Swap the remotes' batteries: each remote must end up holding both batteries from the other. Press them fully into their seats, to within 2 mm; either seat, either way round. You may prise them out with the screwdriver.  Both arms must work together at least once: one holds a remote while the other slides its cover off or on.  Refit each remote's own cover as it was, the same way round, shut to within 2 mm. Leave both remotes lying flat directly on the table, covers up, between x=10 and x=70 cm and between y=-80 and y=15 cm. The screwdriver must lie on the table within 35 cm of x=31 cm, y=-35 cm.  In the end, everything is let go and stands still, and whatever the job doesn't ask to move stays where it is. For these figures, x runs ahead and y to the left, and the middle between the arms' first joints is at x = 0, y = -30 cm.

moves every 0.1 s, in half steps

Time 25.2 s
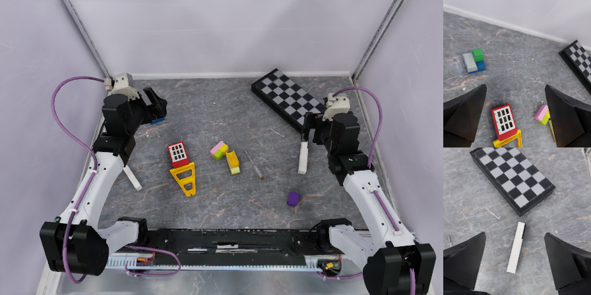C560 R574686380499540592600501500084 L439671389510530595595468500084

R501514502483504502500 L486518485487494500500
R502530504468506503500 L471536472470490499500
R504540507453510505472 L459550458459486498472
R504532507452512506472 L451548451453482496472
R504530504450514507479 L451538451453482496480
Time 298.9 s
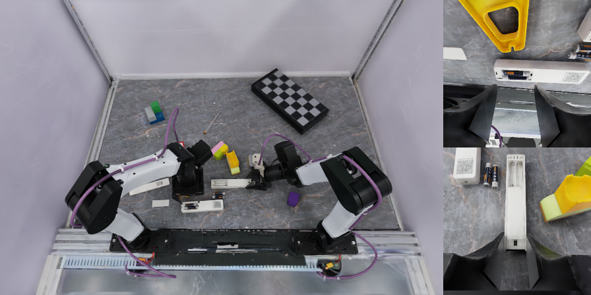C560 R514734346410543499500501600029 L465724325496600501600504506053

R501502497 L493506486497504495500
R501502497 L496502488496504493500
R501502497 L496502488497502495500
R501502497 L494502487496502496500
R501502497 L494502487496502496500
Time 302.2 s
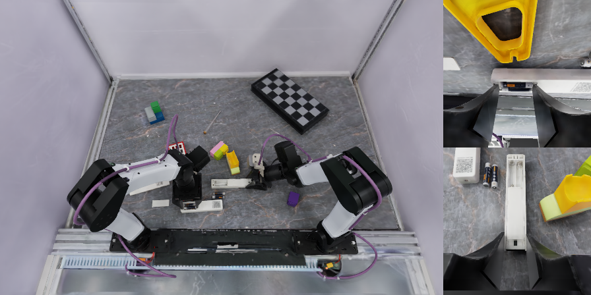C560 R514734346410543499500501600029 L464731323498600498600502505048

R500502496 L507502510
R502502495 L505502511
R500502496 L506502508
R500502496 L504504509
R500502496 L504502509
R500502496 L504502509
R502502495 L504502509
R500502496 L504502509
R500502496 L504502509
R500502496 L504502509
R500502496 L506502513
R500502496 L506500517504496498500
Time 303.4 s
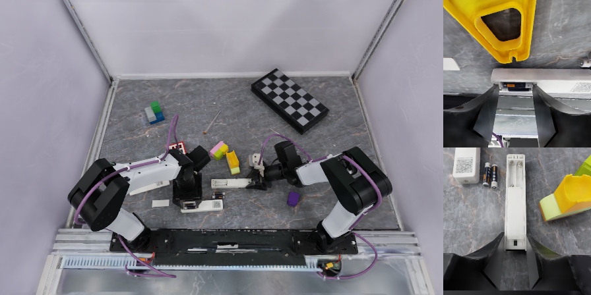C560 R514734346410543500500501600029 L465731324498600498600502505048

R500502496 L506500517
R502502495 L504500513
R502502495 L504502512
R500502496 L504500512
R502502495 L504500512
R500502496 L504500512
R502502495 L504500512
R502502495 L503500510
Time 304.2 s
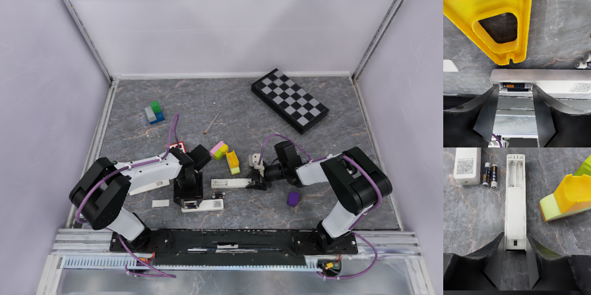C560 R514734346410543500500501600029 L466731324499600498600501505048

R500502496 L502500508
R502502495 L500500504
R502502495
R502502495
R502502495
R502502495
R502502495
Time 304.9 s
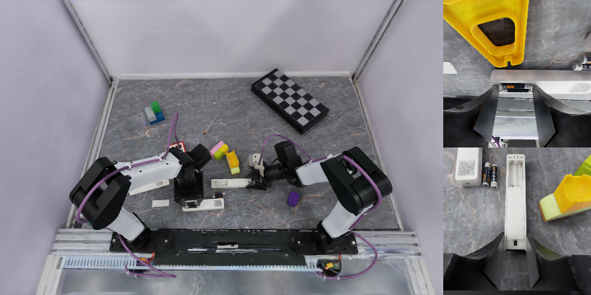C560 R514734346410543500500501600029 L466731325499600499600501506048

R502502495 L497500499501500502487
R502502495 L497500499501500502487
R502502495 L497500499501502502490
R502502495 L496500497500502500492
R502502495 L496500497500502500492
R502502495 L496500497500502500492
R502502495
R502502495
R502502495
R502502495
R502502495
R500502496
R502502495
R502502495
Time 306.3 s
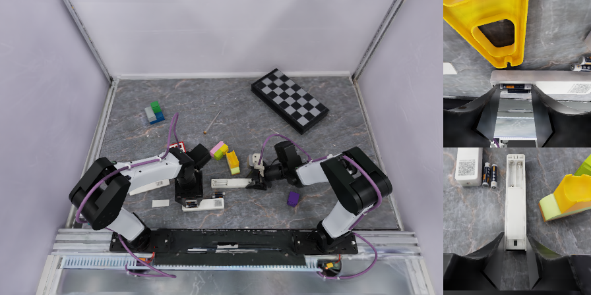C560 R514734346410544500500501600029 L466731326500600500600500506044

R500502496
R502502495
R502502495 L496502497
R502502495
R502502495
R502502495 L498496496500500500490
R502502495 L498490496504500498490
R502502495 L498478496
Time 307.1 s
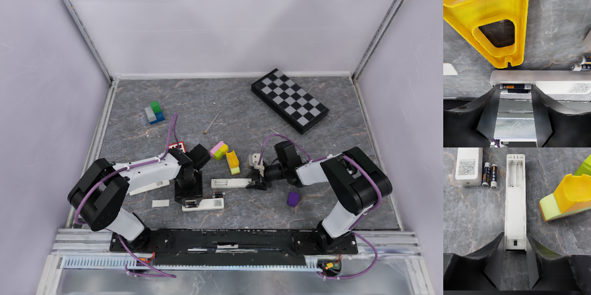C560 R514734346410544500500501600029 L466731326500600502600500506044

R502502495 L498466496
R502502495 L502454495496500500490
R502502495 L505446493490500503490
R502502495 L509452496491500500490
R502502495 L510462497493500499490
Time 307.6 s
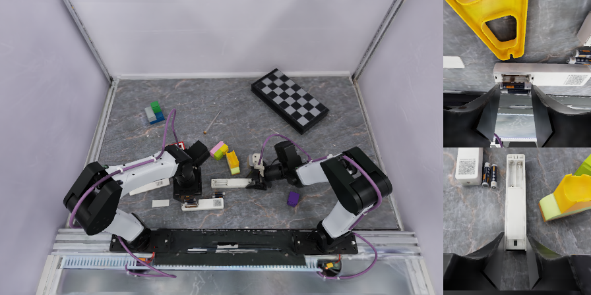C560 R514734346410544500500501600029 L465726327499600504600501506044

R502502495 L504476491493500499490
R502502495 L504480491493498499490
R502502495 L508480494495498498490
R499502494 L510480497
R501502493 L510482497
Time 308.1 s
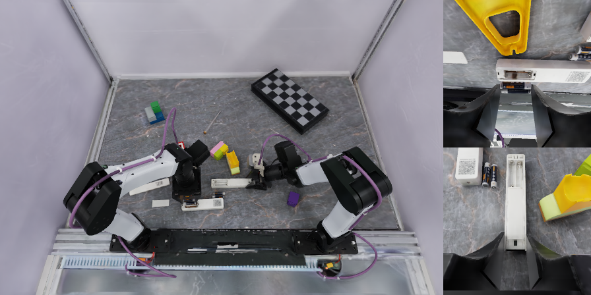C560 R514734346410544500500501600029 L465724326498600502600502505044

R502502495 L510488497
R501502493 L506494495
R502502495 L506498495
R501502493 L507498496
R501502493 L506500499
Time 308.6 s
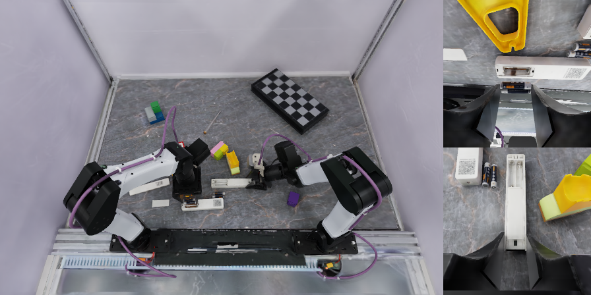C560 R514734346410544500500501600029 L465723326498600501600502506044

R502502495 L504500500
R501502493
R501502493
R501502493
R501502493
R501502493 L525500519
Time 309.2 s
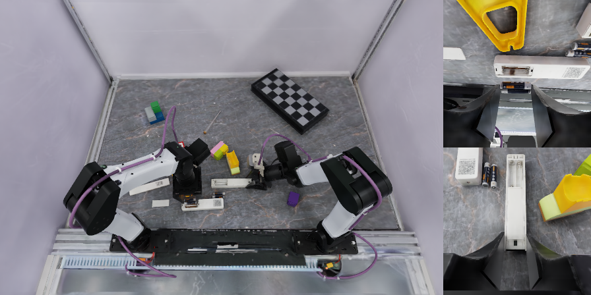C560 R514734346410544500500501600029 L466723326499600500600501506044

R501502493 L547498537500504500490
R501502493 L555498544
R502502495 L562504543
R501502493 L563504540496506502490
R501502493 L555504533
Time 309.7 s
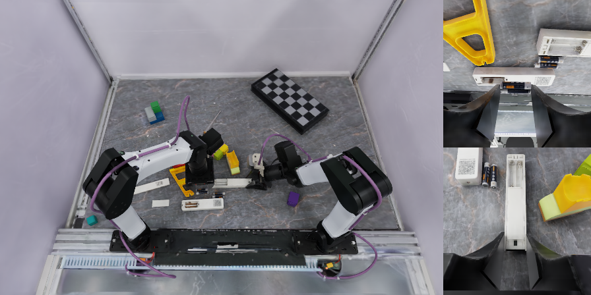C560 R514734346410544500500501600029 L477722336500600502600500505044

R501502493 L557504534497504504490
R501502493 L549504527496504504490
R501502493 L546504526496504504490
R501502493 L534508519496504504490
R501502493 L523512511495502507490
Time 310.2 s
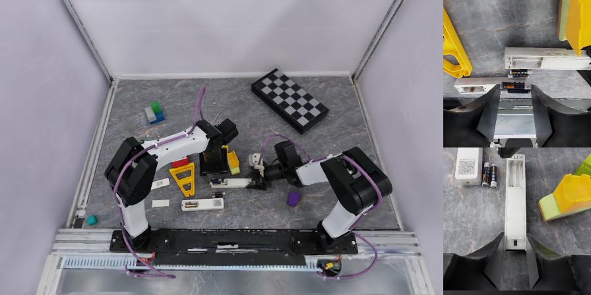C560 R514734346410544500500501600029 L488721343502600503600498503043

R501502493 L518516504495504507490
R501502493 L518518504495504507490
R501502493 L515518504496504506490
R501502493 L509516500496502506490
R501502493 L503518496496502504490
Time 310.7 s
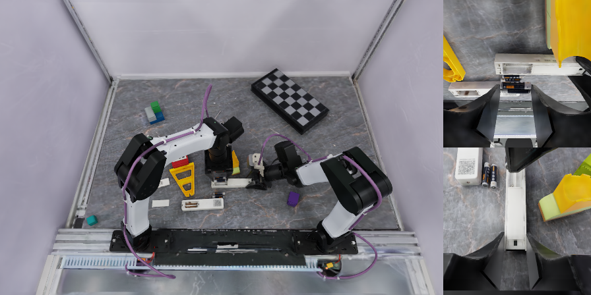C560 R514734346410544500500501600029 L492722346501600502600499503043

R501502493 L499522494496502504490
R501502493 L496528493496502504490
R501502493 L496532493
R501502493 L496532493
R501502493 L496530491497502504490
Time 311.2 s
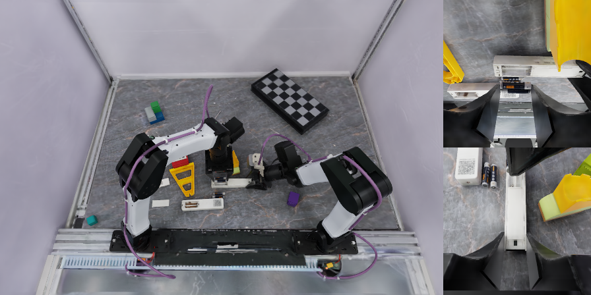C560 R514734346410544500500501600029 L492723346500600501600500503043

R501502493 L493528490496502506490
R501502493 L492526488496502506490
R501502493 L490526485495502507490
R501502493 L490526485495502507490
R501502493 L491524487495502507490
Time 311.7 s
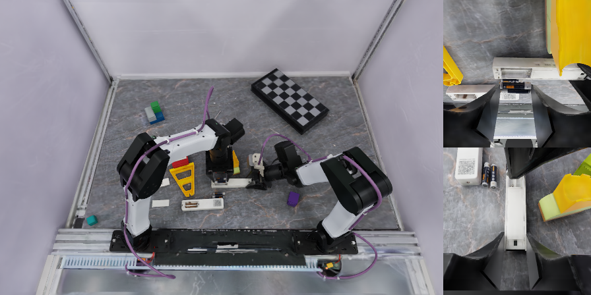C560 R514734346410544500500501600029 L492725345499600501600501502043

R501502493 L493516490
R501502493 L496506497
R501502493
R501502493
R501502493
R501502493
R501502493
R501502493
R501502493
R501502493 L503500505
R501502493 L504502509
R501502493 L506504513
R501502493 L508506516502498499490
R501502493 L508504516
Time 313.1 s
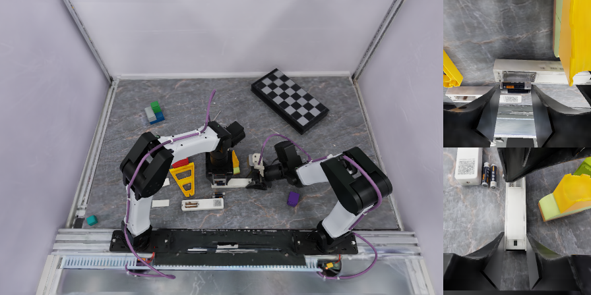C560 R514734346410544500500501600029 L491727344497600499600503502043

R501502493 L508500516
R501502493 L510502515
R501502493 L510506515500498500490
R501502493 L507510514
R501502493 L507512514
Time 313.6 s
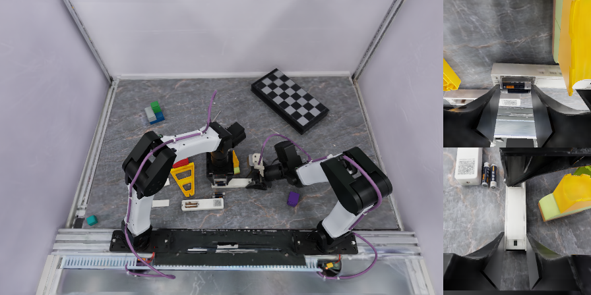C560 R514734346410544500501501600029 L492729345497600498600503502043

R501502493 L507504514
R501502493 L507502514
R501502493 L507500514
R501502493 L507502514
R501502493 L507500514
R501502493 L507502514
R501502493 L506500513
R501502493 L504500509
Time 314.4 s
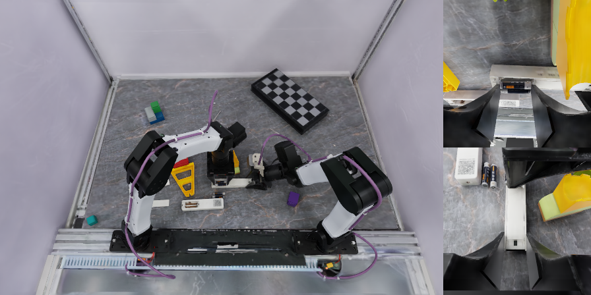C560 R514734346410544500501501600029 L492730345497600497600503502043

R501502493 L504500507
R501502493 L503500505
R501502493 L501500506
R501502493 L500500504
R501502493
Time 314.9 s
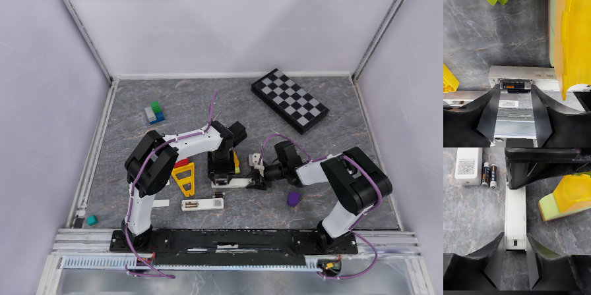C560 R514734346410544500501501600029 L493730346497600498600503502043

R501502493
R501502493
R501502493
R501502493
R501502493
R501502493 L501498497498502501514
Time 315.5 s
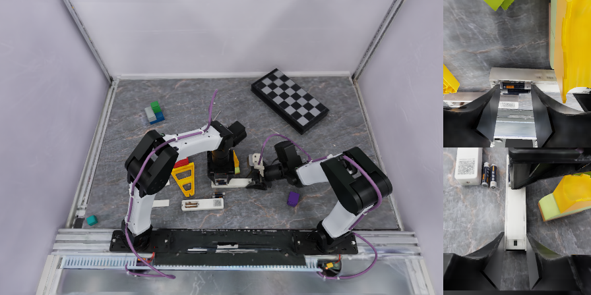C560 R514734346410544500501501600029 L492730346497600498600503503044

R501502493 L501498497498502501508
R501502493 L501498497498500501506
R501502493 L507500501
R501502493 L504500500
R501502493 L504500500
R501502493 L504500500
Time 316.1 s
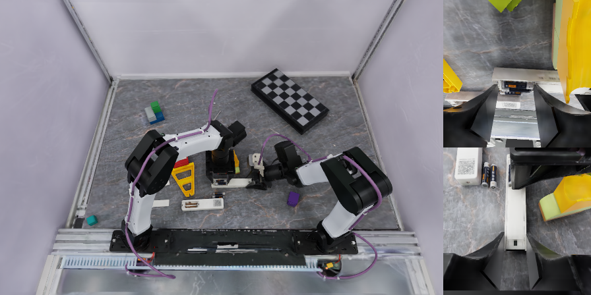C560 R514734346410544500501501600029 L492730347495600498600505502051

R501502493 L504500500
R501502493 L504500498
R501502493 L504492500502500495500
R501502493 L504482498504500494500
R501502493 L504476504504504494500
R501502493 L504470509504506494500
R501502493 L504470509504506494500
R501502493 L505472506504506494500
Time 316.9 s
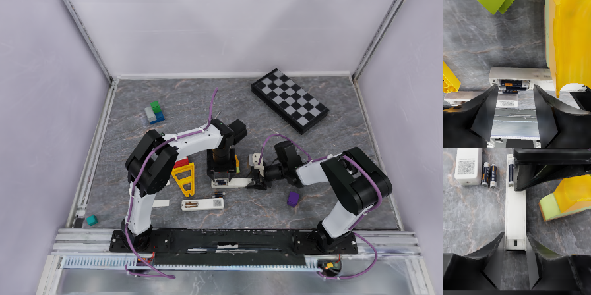C560 R514734346410544500501501600029 L493729347497600499600503502050

R501502493 L496480500501506497472
R501502493 L491484496500504500472
R501502493 L489484496501504502480
R501502493 L489484496
R501502493 L489484496
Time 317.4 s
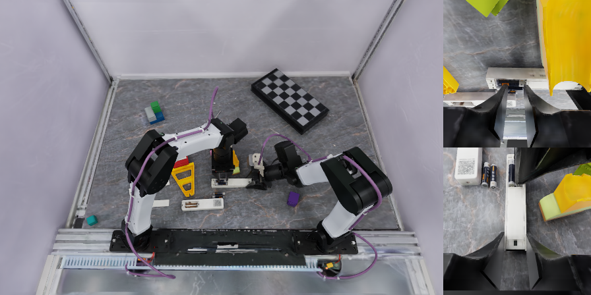C560 R514734346410544500501501600029 L494728348499600499600501501023

R501502493 L489486496
R501502493 L492486497
R501502493 L494488501
R501502493 L496494500
R501502493
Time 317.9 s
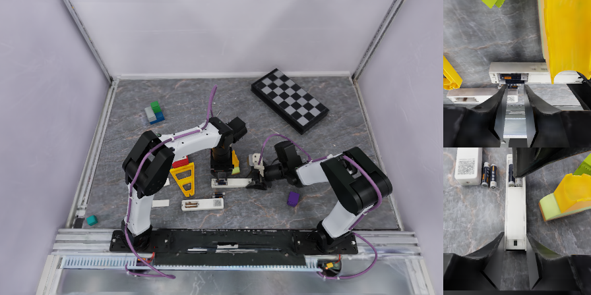C560 R514734346410544500501501600029 L493726347499600500600501499023

R501502493 L498504501
R501502493 L498506501
R501502493 L498506501
R501502493 L498504501
R501502493 L498504501
R501502493 L498504501
R501502493 L498504501
R501502493 L500504500
R501502493 L500504500
R501502493 L500504500
R501502493 L498512501
R501502493 L499520503
R501502493 L497528504
R501502493 L495536503
R501502493 L490542498
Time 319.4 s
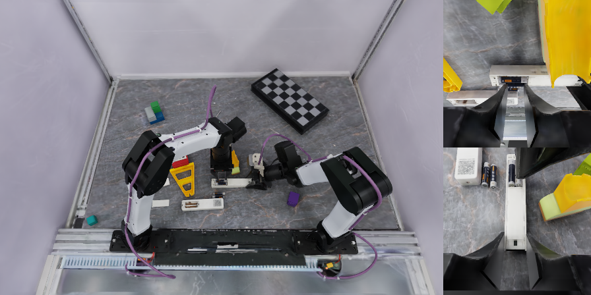C560 R514734346410544500501501600029 L493727348500600501600500500023

R501502493 L487544497496500506500
R501502493 L488538495496500506500
R501502493 L491532496496502506500
R501502493 L491528496496502506500
R501502493 L492526493496502506500
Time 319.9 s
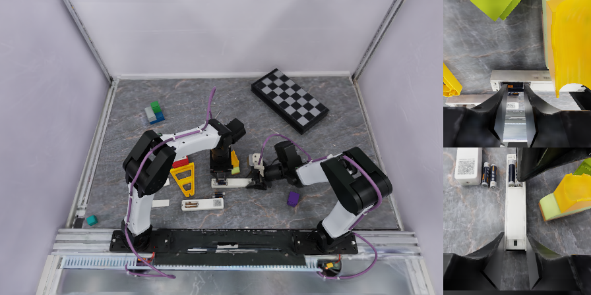C560 R514734346410544500501501600029 L493729349499600501600501501023

R501502493 L492526493496502506500
R501502493 L492526493496502504500
R501502493 L492524493496502504500
R501502493 L492522493496502504500
R501502493 L496486496
R501502493 L498458496496500500500
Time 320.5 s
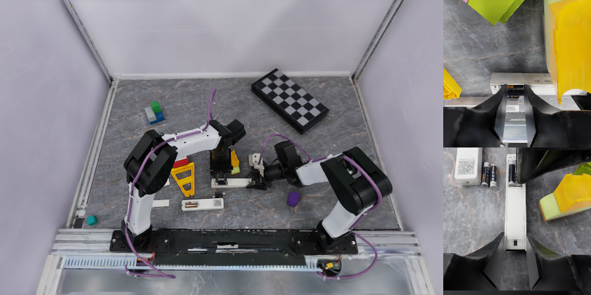C560 R514734346410544500501501600029 L492730349499600501600501500023

R501502493 L501458497
R501502493 L502462499
R501502493 L506468504
R501502493 L507470505
R501502493 L509476496
